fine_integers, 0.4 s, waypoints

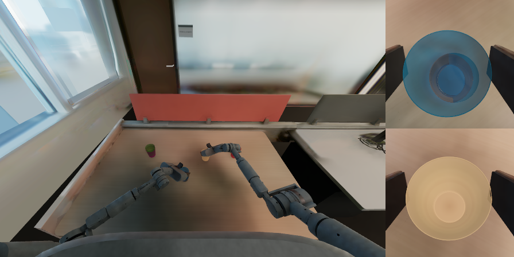R 719 -107 93, 58 28 -77, 44 -90 0, 77. L 543 64 89, 51 -39 -77, -61 -79 0, 77. Base. Camera 23 2 886, 78 0 -62, 0 -100 0
71921,-10709,9260,-27452,-6318,-9943,7653,54342,6379,8917,26203,-8932,9482,7711,0,0,0

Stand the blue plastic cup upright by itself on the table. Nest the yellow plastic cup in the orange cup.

72553,-15027,14574,-27697,-5701,-10091,7274,58136,4440,12286,26540,-8425,9604,7258,1,2,34
